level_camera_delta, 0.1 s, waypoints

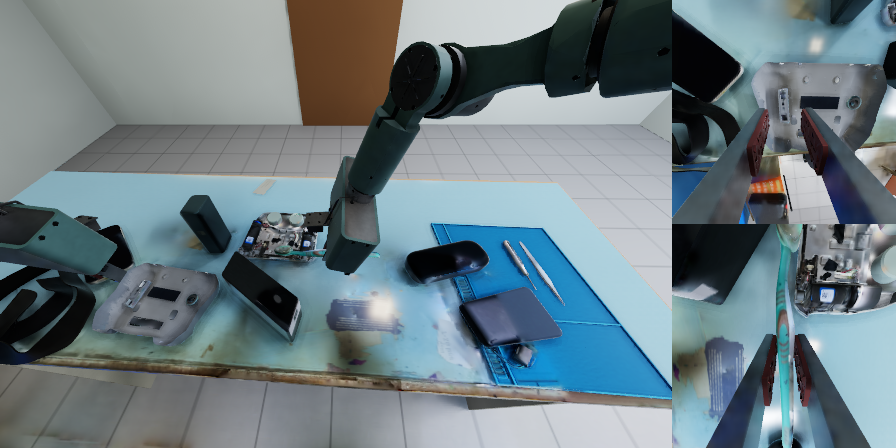R -17 334 224, -31 95 2, 4 0 100, 12. L -355 305 170, 2 99 13, 99 0 -15, 24. Base. Camera 403, -1 76 65, 100 2 0

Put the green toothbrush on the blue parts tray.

R545471498502519495488 L500500500500500499498
